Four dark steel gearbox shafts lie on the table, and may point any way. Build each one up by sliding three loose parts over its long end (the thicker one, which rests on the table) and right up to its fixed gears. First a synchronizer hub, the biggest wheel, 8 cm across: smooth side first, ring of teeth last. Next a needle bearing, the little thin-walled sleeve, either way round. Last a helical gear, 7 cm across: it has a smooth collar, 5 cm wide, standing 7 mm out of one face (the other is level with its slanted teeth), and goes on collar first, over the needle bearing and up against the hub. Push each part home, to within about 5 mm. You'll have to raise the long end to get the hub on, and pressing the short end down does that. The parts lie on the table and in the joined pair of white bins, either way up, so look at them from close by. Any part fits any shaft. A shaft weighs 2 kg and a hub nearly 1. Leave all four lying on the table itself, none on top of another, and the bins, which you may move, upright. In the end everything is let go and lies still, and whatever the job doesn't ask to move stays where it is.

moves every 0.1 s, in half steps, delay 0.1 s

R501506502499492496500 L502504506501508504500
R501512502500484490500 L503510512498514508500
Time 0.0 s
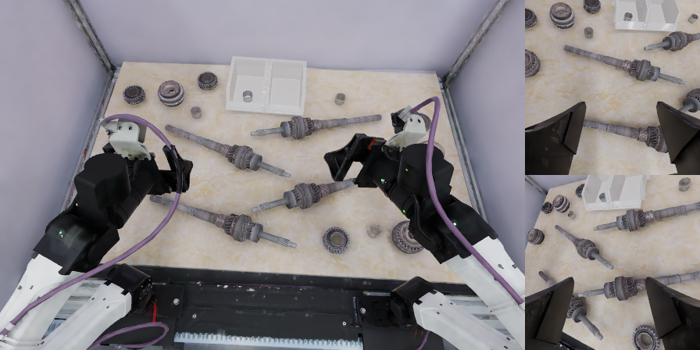C562 R546644342465535587589541520091 L453645338521538590597480486092

R501518502501476487460 L505514518499522513460
R503522501502472482460 L511514519500528517460
R500524500502468482465 L515514526502540521465
R499526498503466479493 L520512533505548525493
R498526497503466479500 L518508534507548524500
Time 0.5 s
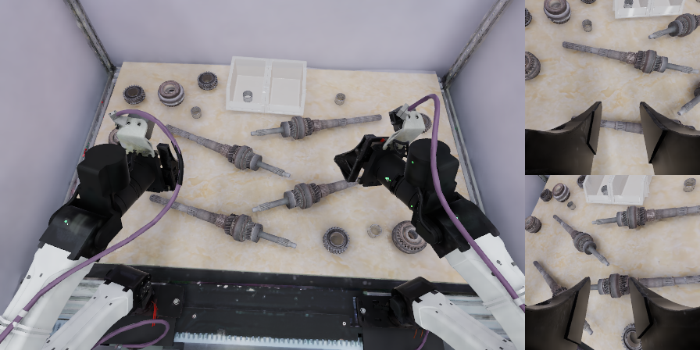C562 R548647343457538582589535530046 L452651342526546584596489476047

R498526497503464479500 L520502530510546522500
R499526496503464479500 L521490524512544518500
R501526497503464479500 L517482525514540517500
R501522494504464481500 L512484533513544520500
R499518496505464479500 L508488543511546524500
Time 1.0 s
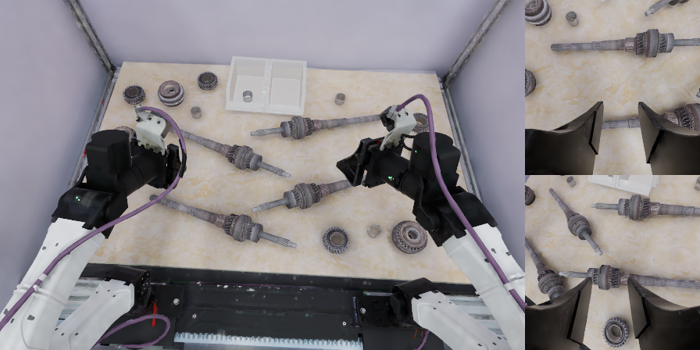C562 R549652343449544574586527543046 L453659345536555575591498458047

R507522500506458477500 L504488553511550527500
R515526504505454472500 L505492554510554529500
R521528510506450469500 L506498549507556529500
R521524510508446468500 L506498544507556529500
R517522508509442470500 L506498544505556528500
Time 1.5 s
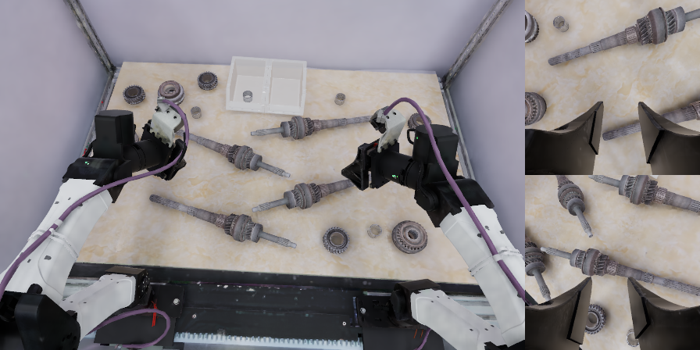C562 R554662344442555560578516561046 L451666354544566561575510435047

R518524505507442471500 L503502544503556529500
R519524504507442471500 L502506542500556529500
R518526502504442471500 L501508540500556529500
R518526502504440471500 L501508538499556527500
R518528502503440472500 L501510538498556526500
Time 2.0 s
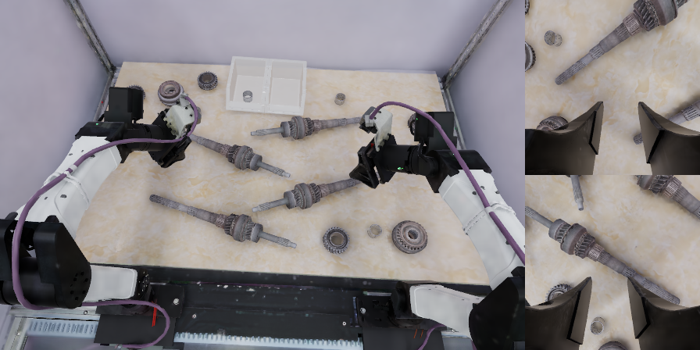C562 R558668347438565544561505579046 L451672362546576546553518417047

R522530500501442473500 L501510538496556527500
R523530499501442473500 L500512536496554527500
R523528499501444473500 L499514534495554528500
R526530502501444473500 L495516532493552529500
R528532503500446471500 L494516533492552532500
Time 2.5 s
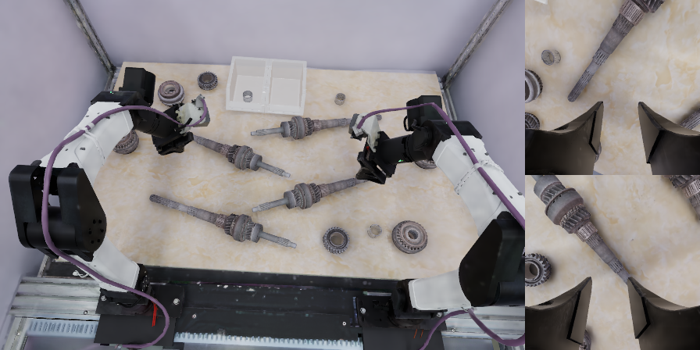C562 R563676350440577522530496595046 L449678372543586527521520404047

R533534502499446470500 L495518532492554532500
R534536501498446468500 L496520529491554533500
R534534501498446468500 L495520528491554533500
R532536500495446467500 L495520528491554533500
R532536500495446467500 L494520526489554534500
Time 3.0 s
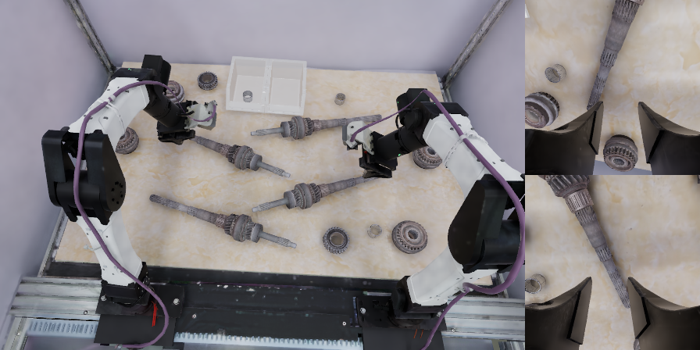C562 R568683354449585508504493600046 L448684380534593514493517402047

R526532502497450471500 L497518531491550530500
R519528504499454474500 L500514532495542525500
R513522505500462478500 L499510527497536521500
R508512502499472484500 L501500512498526516500
R506512494495478489500 L502500503496520512500
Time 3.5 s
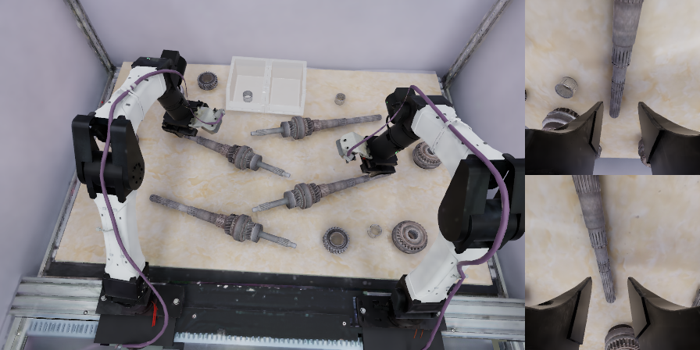C562 R573690358463593498477493597046 L447691390521598506466513407047

R502514489492482491500 L503502498494516509500
R500516486491486494500 L506506498494512506500
R499518484489488495500 L507510496493512504500
R496516483489488495500 L508508494493510504500
R498518482489488495500 L509506496493510504500
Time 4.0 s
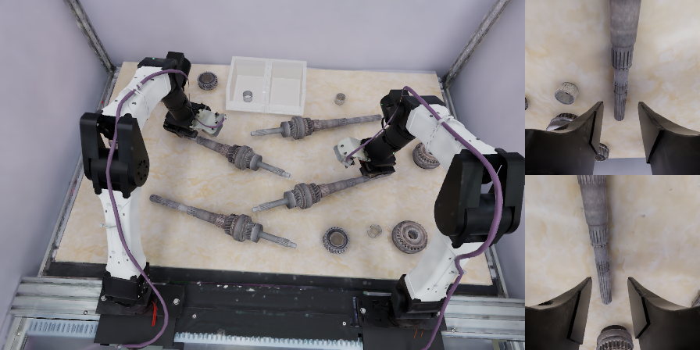C562 R573692358466594495472495596046 L447694390518598503461510408047

R497520481488488496500 L511506498493510504500
R498516482491490497500 L508502497495510503500
R498512482491492497500 L507496493497508502500
R496506483492494498500 L506490494497506502500
R496506483492494498500 L507488493497506502500
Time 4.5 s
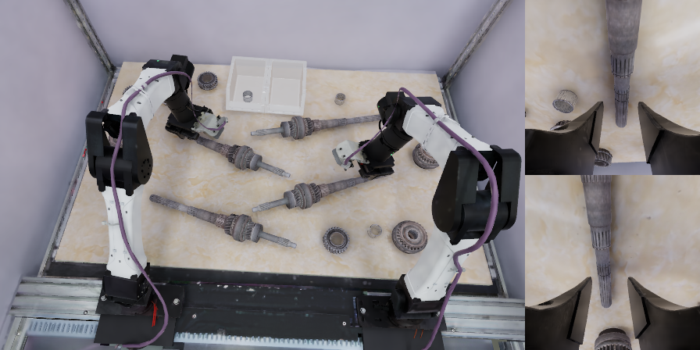C562 R573695357468594493469497595046 L447697391516599501459508409047

R496506483492494498500 L507488493497506502500
R496506483492494498500 L507488493
R496504483493496500500 L507488493
R499502484493496500500 L506490494
R501500487494498499500 L503492493
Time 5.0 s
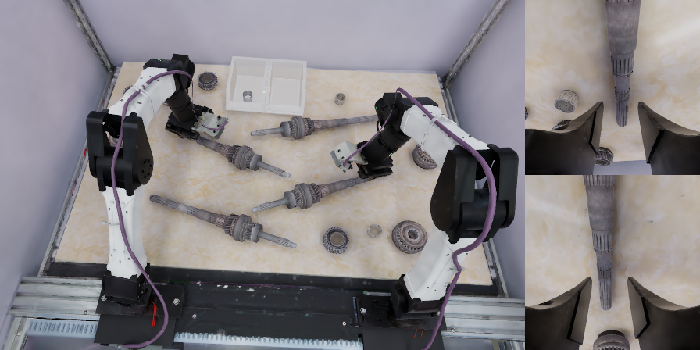C562 R573695357468594491467498594046 L448696391515599501457508410047

R500500490 L500498493
R501500494 L498502494
hold
hold
hold
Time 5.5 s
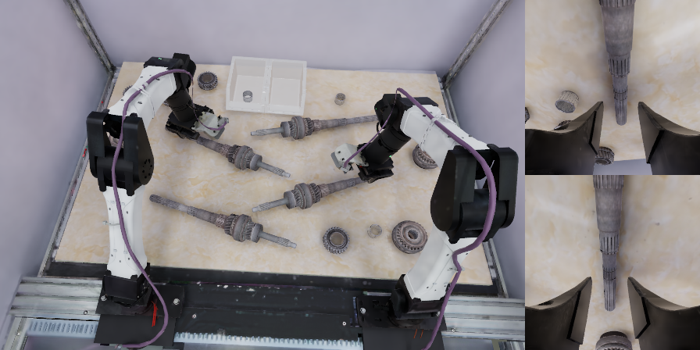C562 R573695355469594488466500594046 L448695390515599500456506410047

hold
R499508503 L500512500497498499500
R499518503 L502522499494500499500
R499528506 L502532499491500501500
R499534506504500499500 L503536498491500501500
R498528508 L503522501
R499524513507500500500 L504514502496500501500
R500520517509500499500 L505510504
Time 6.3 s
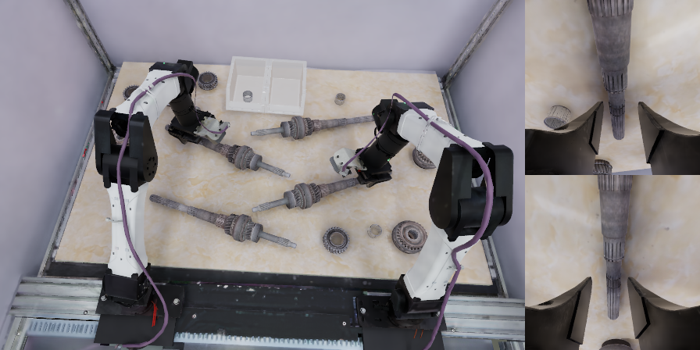C562 R573699354469594487466502594046 L448702389514599494456501410047

R500522517507500500500 L505512504497500499500
R499520513506500498500 L503512501
R498518508 L503506501
R499518506504500499500 L502498503
R498520501502500499500 L502494503
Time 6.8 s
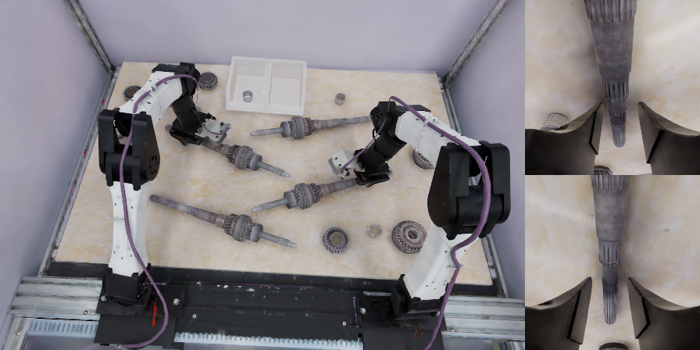C562 R573702355470595488466501594046 L449704389514599492456499410047

R499518503 L502494503
R499514506 L502494503
R499510506 L502494503
R500508507 L503496501
R500506507
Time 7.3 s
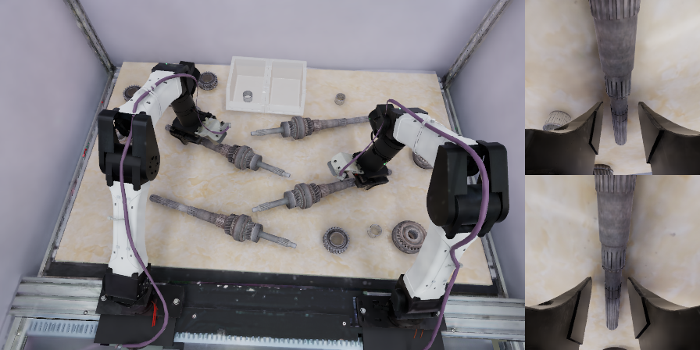C562 R573704354471595487465502594046 L449703390514599493456500410047

R500506507
R499506506
R499504506
hold
hold
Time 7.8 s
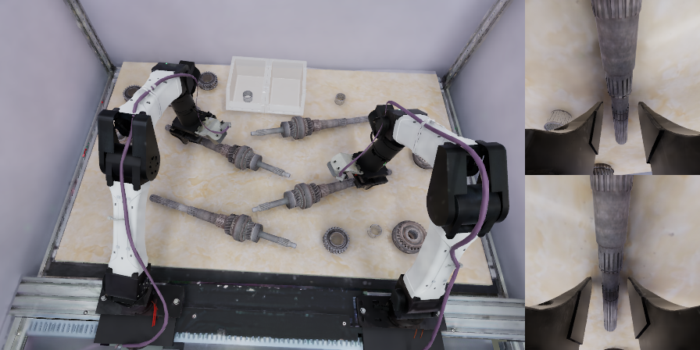C562 R573705355470595488465501594046 L449703390514599493456500410047

hold
hold
hold
R501500497498502501460 L501502497497500499460
R501500497498502501460 L501502497497500499460
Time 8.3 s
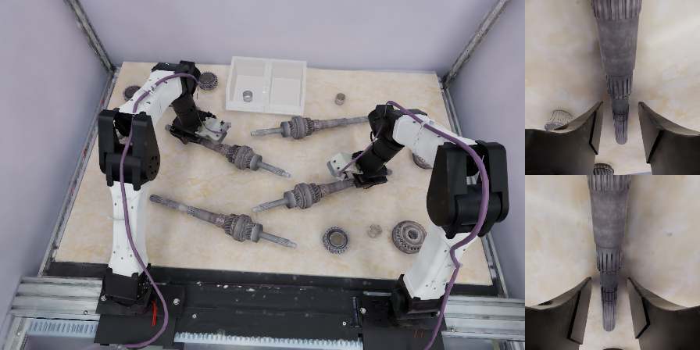C562 R573705355470595489465500594041 L449703390514599493456500410041

R501500497498502501465 L501502497497500499465
R501500497498500501481 L502502499499500498480
R501498497498500501481 L502502499499500498480
R501500497498500501480 L500500500500500500480
R495496489498508501490 L503498491500492500490
R491492480498514501490 L507494481502486499490
R487488470501522502490 L513492472502478499490
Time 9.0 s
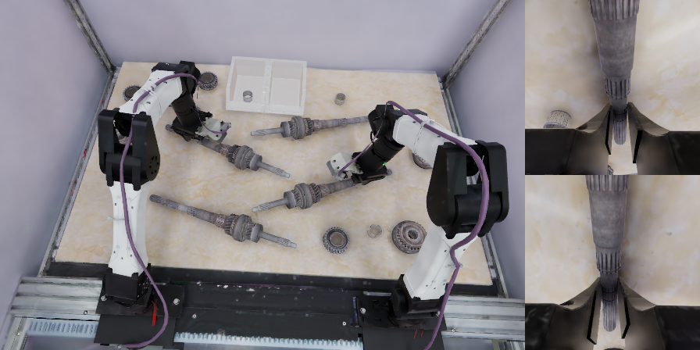C562 R573705355470595489466500594020 L449703390514599493456500410021

R481486462501528502490 L516488463502472499490
R473486460499532503490 L524488460501468497490
R463486463501532504490 L532488459502468496490
R455486465502528506490 L540488459502470496490
R449486467501526509490 L546488461503472493490
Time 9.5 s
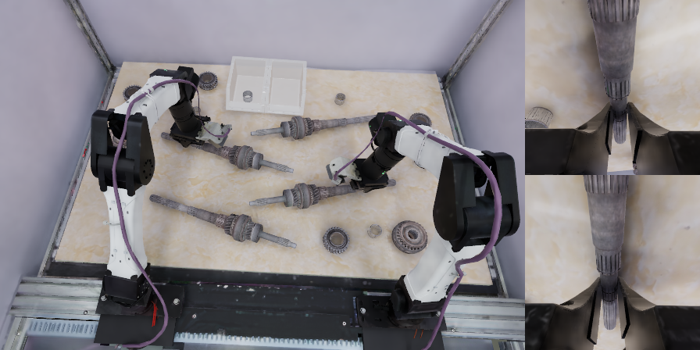C562 R573705348473596494483501598020 L447703383512599495470499405021

R445486472503524512490 L552488462503476493490
R442484474503522512490 L556488465503478491490
R441484477505520514490 L559488465503478491490
R438484479505520514490 L561488466504480488490
R436484483506518515490 L562488467504480488490
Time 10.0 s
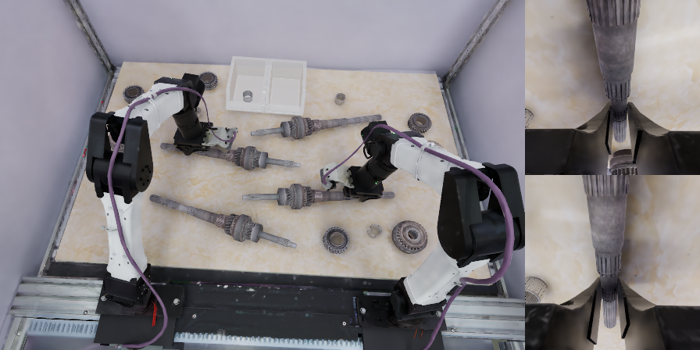C562 R569705342475597497495502600020 L450703377510599496483497402021

R434484484507516517490 L564488469505482487490
R432484488507514517490 L566488472505484487490
R431484491507514517490 L567488474504484485490
R431484494507512517490 L571486476504486485490
R429484495508510519490 L571486476506486484490
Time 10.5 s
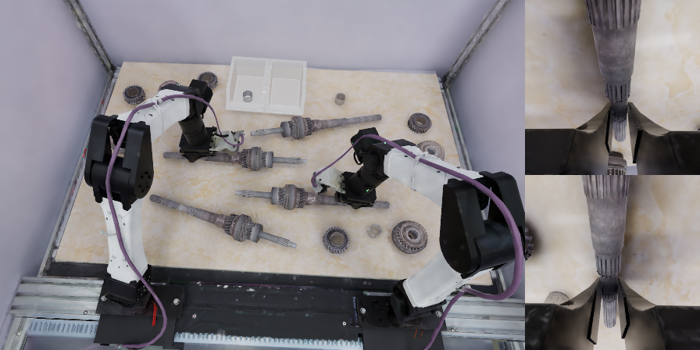C562 R565705337476597498504503600020 L454704372509600496492497400021

R428482498508508519490 L572486478506488484490
R426482502509508520490 L572486478506488484490
R424482506509506520490 L574486481506490484490
R422482507512506521490 L575486483508490483490
R422482509512504521490 L575486486508492483490
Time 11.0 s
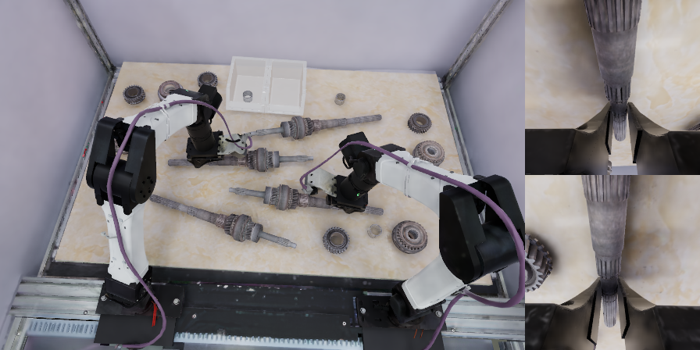C562 R559705334477597499511504599020 L459704367507600496501496400021

R421482512512502521490 L576486487508492480490
R421482515513502523490 L576486492508494480490
R419482519513500523490 L578486493508494480490
R419482523513500523490 L580486497510494479490
R419482526513498523490 L581486498510496479490
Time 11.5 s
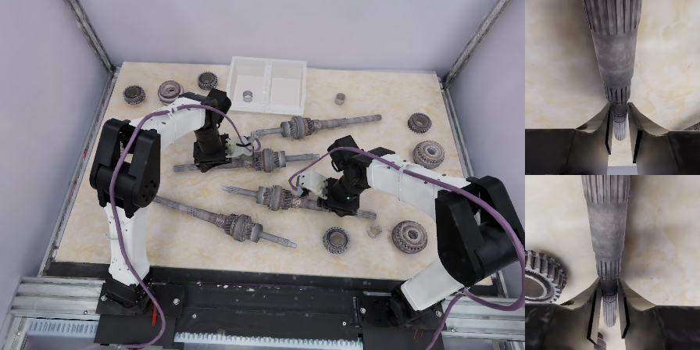C562 R554705332478598500514503599020 L463704364506600496507495400021

R425482529513498523490 L573486501513498479490
R425484532514496524490 L571488505513498479490
R424486534514496524490 L568490507513498479490
R423486536514494524490 L569490509511500478490
R420488535514494524490 L571492508511500478490
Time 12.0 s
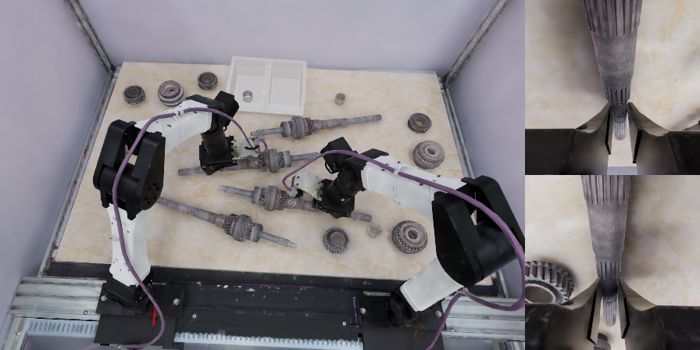C562 R551705331479598500516503599020 L466704362506600496511495401021

R417490534514492524490 L573494508511502478490
R417490534514492524490 L574494510511504478490
R420490535512492525490 L571494512511506478490
R424490534514492527490 L567494513511506478490
R429490534514492527490 L561494515511506478490
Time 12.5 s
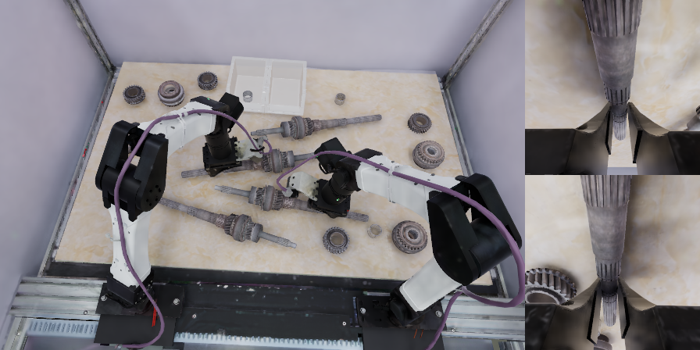C562 R549705331480598500516503599020 L469704361506600496513495401021

R430490533514492527490 L559494516511506478490
R430490533514492527490 L559494516511506478490
R431490534514492527490 L559494516511506478490
R431490534514492527490 L557494517511506478490
R429490534514492527490 L554494516510506479490
R430490533514492527490 L553494517510506479490
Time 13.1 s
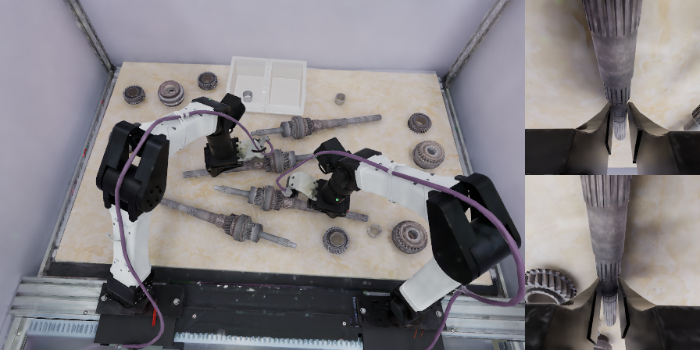C562 R549705331480598500516503599020 L470704361506600497513496401021

R431490534514492527490 L552494516510506479490
R431490534514492527490 L548494518510506479490
R431490534514492527490 L546494517508506480490
R430490533514492527490 L543494517508506480490
R429490534514492527490 L543494517508506480490
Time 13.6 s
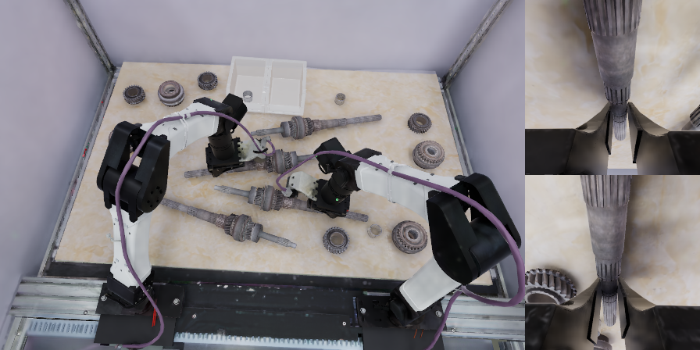C562 R549705331480598500516503599020 L471704361507600497512497401021

R431490534514492527490 L542494515509506482490
R431490534514492527490 L537496516508504483490
R431490534514492527490 L529496514507504486490
R429490534514492527490 L523496513505502487490
R431490534514492527490 L518496512505502489490
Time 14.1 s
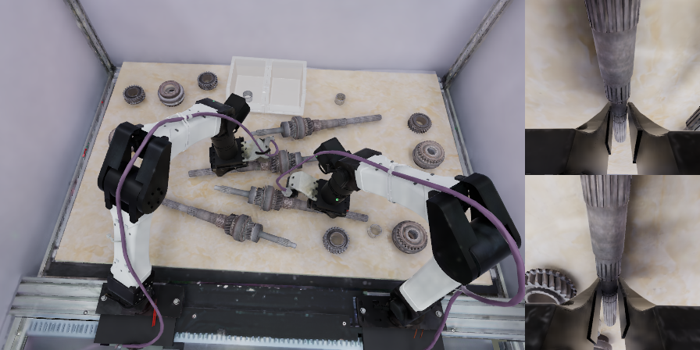C562 R549705331480598500516503599020 L474704361510599499510498401021

R431490534514492527490 L513496513506502491490
R431490534514492527490 L511496512504502492490
R431490534514492527490 L508496512504500495490
R430490533514492527490 L505496511504500495490
R430490535514492527490 L504496509
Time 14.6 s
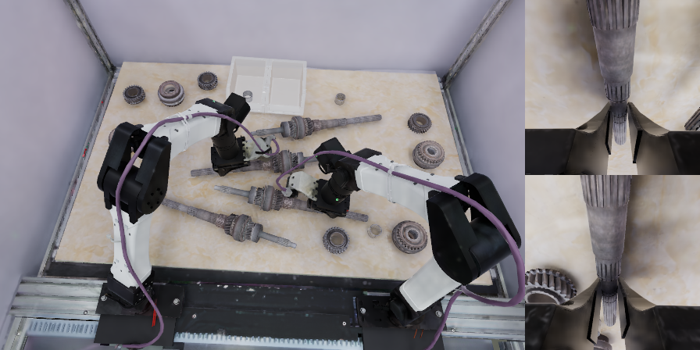C562 R549705331480598500516503599020 L476704362514599499510498401021

R431490534514492527490 L501496509
R430490533514492527490 L498496508
R430490535514492527490 L498496508
R431490534514492527490 L498496508
R430490535514492527490 L498496508
R430490533514492527490 L498498508
R430490533514492527490 L498498508
R431490534514492527490 L498498508
R431490534514492527490 L497498507
R430490533514492527490 L497498507
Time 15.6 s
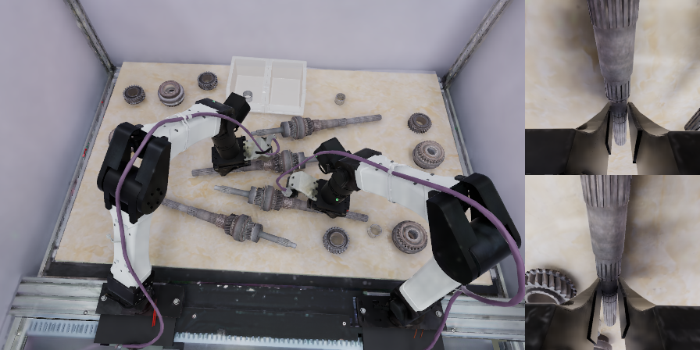C562 R549705331480598500516503599020 L477704362515599499509498400021

R431490534514492527490 L496498505
R430490535514492527490 L495498503
R500500500500500500490 L500500500500500500490
hold
hold
R497500502
R495500503
R495500503
R495500503
R497500502
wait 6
R498500501
R500500500
hold
hold
hold
hold
hold
R501496497502502496490
R499490496503504491490
R497486492505506489490
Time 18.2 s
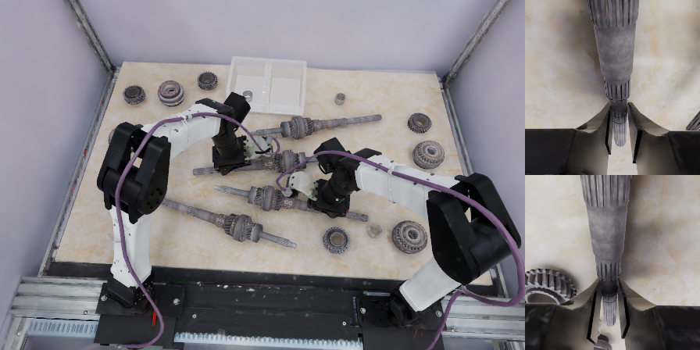C562 R549705331480598500516503599020 L477703362516599500509498400021

R497480488507508488490
R493476490504510492490
R490470492507512496490
R484470494506512498490
R481468496507512500490
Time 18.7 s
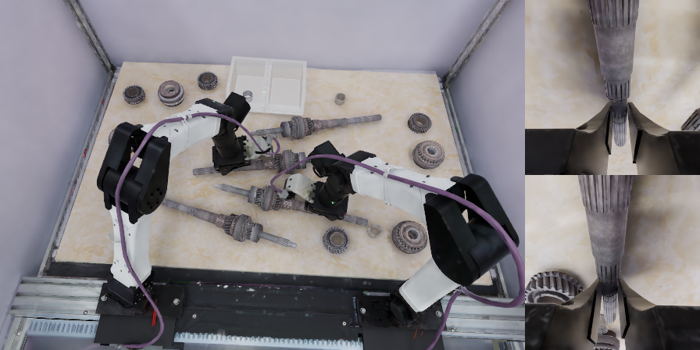C562 R549705329486599501522502597020 L477703362516599500509498400021

R476468497508510502490
R473468499509510503490
R469470504511508505490
R466470506509506506490
R463470510510502508490
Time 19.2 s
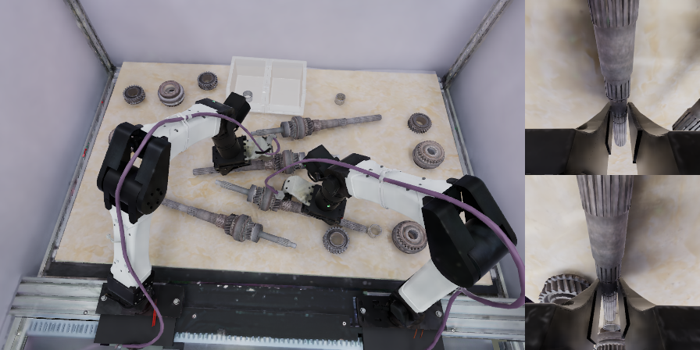C562 R547705326489599501528503596020 L477703362516599500509498400021

R460470515511500509490
R457470519511498509490
R454470524511494509490
R451470528512492511490
R450470534512488511490
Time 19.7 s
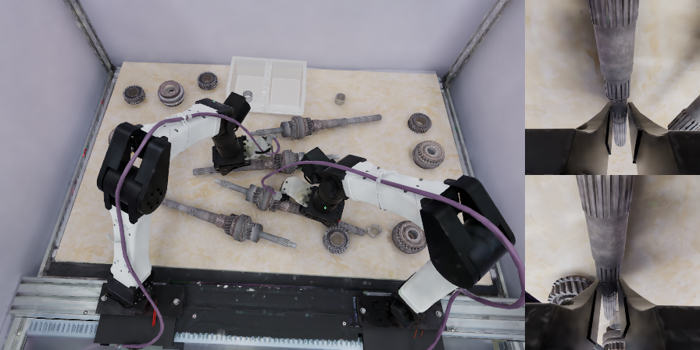C562 R546704324491600500531502595020 L477703362516599500509498400021

R450472536512486511490
R450470541512486514490
R451472543512484514490
R453470544515482514490
R452470547513480515490
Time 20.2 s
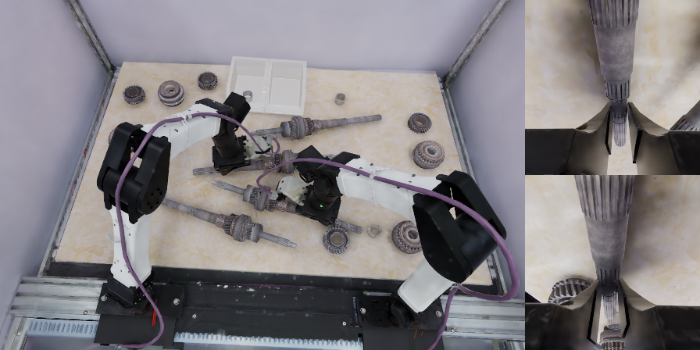C562 R545705326492600499528503596020 L477703362516599500509498400021

R452470547513480515490
R453470549514480517490
R454470550514480517490
R456472549514482517490
R454474550514482517490
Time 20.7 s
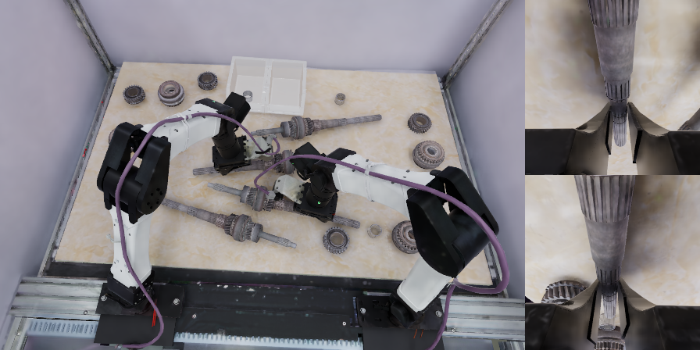C562 R543705328493600498522503598020 L477703362516599500509498400021

R456478549514482517490
R458480548514484517490
R459482547514484517490
R460484544512486518490
R460484541512488518490
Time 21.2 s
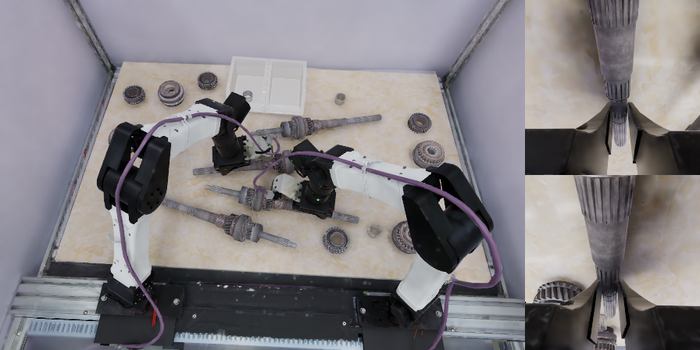C562 R543705330493600498517503598020 L477703362516599500509498400021

R460484541512490518490
R461484539512490518490
R461484539512490518490
R461484539512490518490
R461486536511492517490
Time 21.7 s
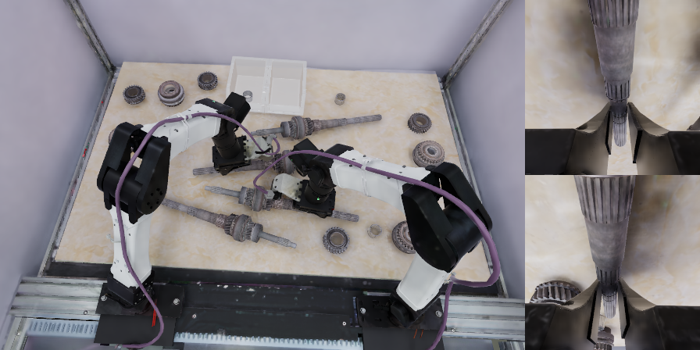C562 R543705331492600498515503599020 L477703362516599500509498400021

R462486533511494517490
R465486526510498515490
R471486522509500513490
R480488516508504509490
R488488511506504506490
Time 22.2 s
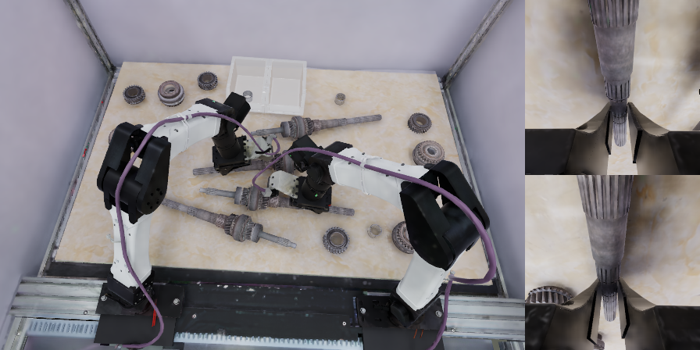C562 R539705334486599500510502599020 L477703362516599500509498400021

R496490508506506501490
R501490504504504499490
R502490503503506498490
R504492502503506498490
R504492502503504498490
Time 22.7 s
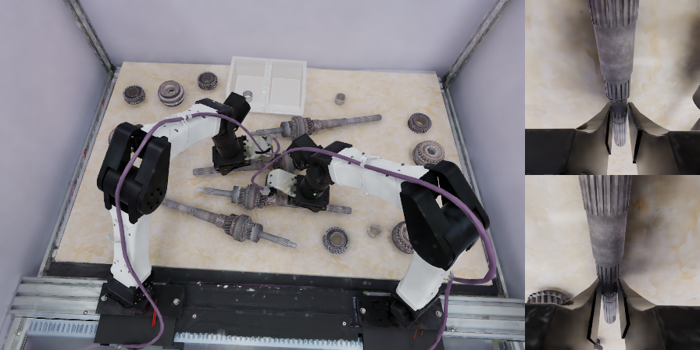C562 R538705335484599500510501599020 L477703362516599500509498400021

R507492503
R507494503
R507494503
R507494503
R507494503
R507496503
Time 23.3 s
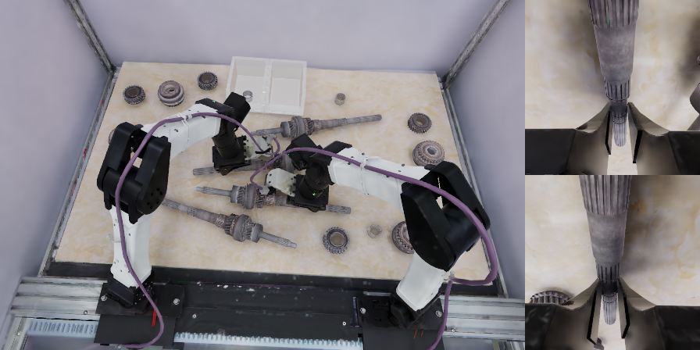C562 R537704335484599501511500599020 L477703362516599500509498400021

R508500502
R508502502
R508502502
R508502502
R508502502501502497529 L500500500500500500528
R507502500501502497529 L500500500500500500528
R507502500499502498527 L500500500500500500527
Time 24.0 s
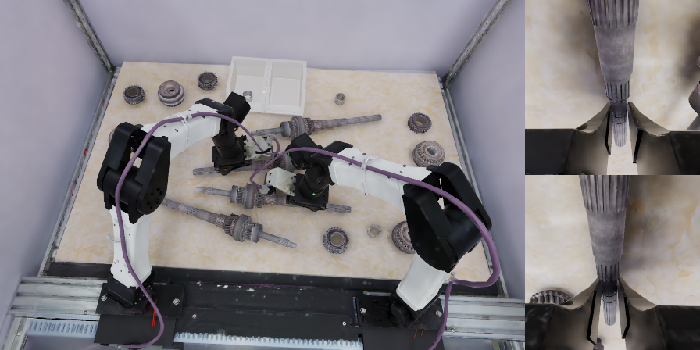C562 R536702337482598505512497599033 L479703363519598501508499400033

R520518477489498491500 L477500491496498512500
R530534463483496485500 L463502489494496516500
R530534463483496485500 L463502489494496516500
R530534463483496485500 L464502490496498515500
R527522465484496487500 L471502493497498514500
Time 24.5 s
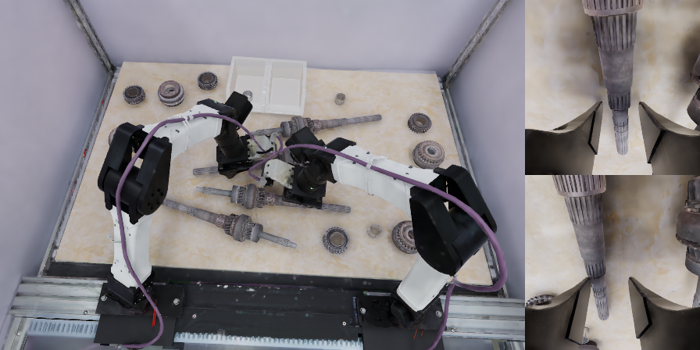C562 R534700340479597510513493599049 L481703363522598501507499400048

R521504471486496490500 L479500497500498510500
R510484483492496496500 L489500498
R504470492 L496500501
R498460501
R494450506
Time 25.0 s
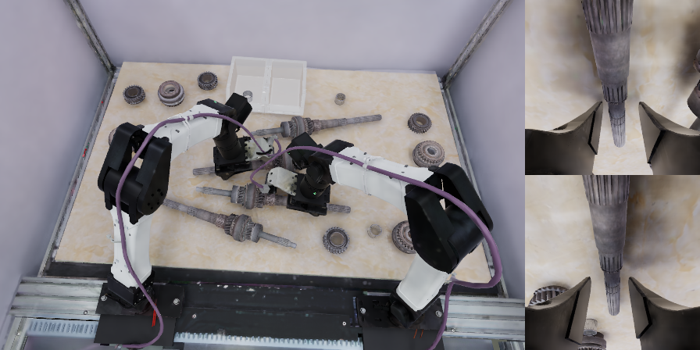C562 R538702334486599501513501599049 L478703362516599500508499400048

R507430503503502501500 L503494501
R523414492499506496500 L504486502502500496500
R538402484499510491500 L504480502504500495500
R556406476498514489500 L502476503507500496500
R571418466495518486500 L504474502507500496500
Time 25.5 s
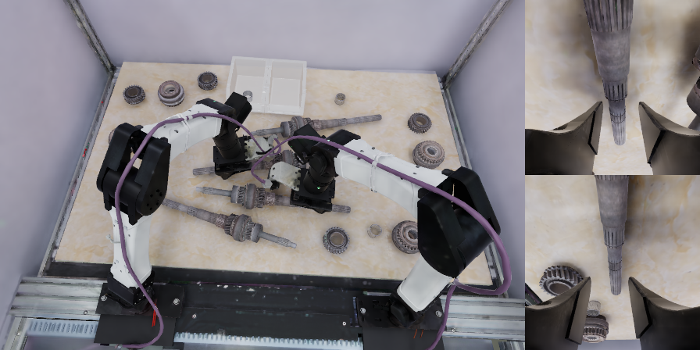C562 R541691333489599500515502599049 L478701362517599502508500400048

R583430458493522483500 L503478501507500496500
R564446466495518486500 L502490499
R564454466495516486500 L501492497
R570456465494516485500 L499494496502500496500
R582456461496520483500 L499490496
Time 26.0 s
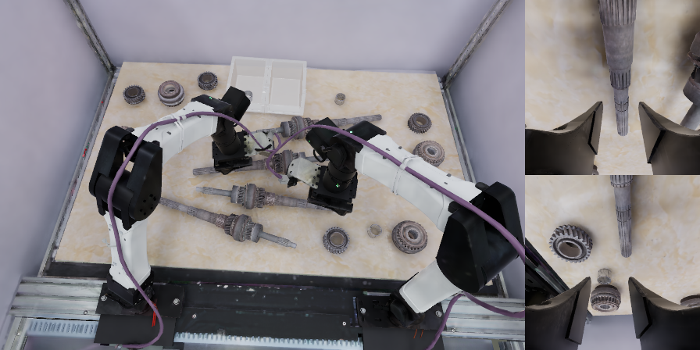C562 R554683328498600496524504597049 L479697363519598505508504400048

R591462460495520482500 L492466481498504501500
R592470457495520482500 L483448468493508507500
R591478456495518482500 L474432455488512511500
R566484465495512486500 L479442466490512510500
R569488466497512485500 L474452455491516511500
